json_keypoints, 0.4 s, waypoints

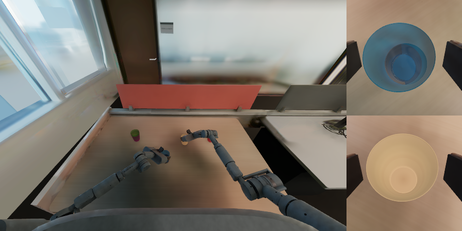R 709 -114 93, 58 28 -77, 43 -90 0, 88. L 535 69 93, 51 -39 -76, -61 -79 0, 88. Base. Camera 23 2 886, 78 0 -62, 0 -100 0
{"right": {"points": [639.9, -147.5, 185.3, 685.8, -65.7, 93.1, 732.3, -162.7, 93.0]}, "left": {"points": [473.6, 115.7, 184.2, 502.0, 25.9, 92.3, 568.1, 111.3, 92.7]}, "base": [0.0, 0.0, 0.000]}

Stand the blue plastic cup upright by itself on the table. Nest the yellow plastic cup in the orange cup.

{"right": {"points": [649.9, -142.2, 180.3, 697.0, -62.7, 88.2, 741.4, -154.8, 88.2]}, "left": {"points": [482.3, 110.4, 178.0, 512.2, 22.8, 85.8, 575.1, 104.2, 86.4]}}
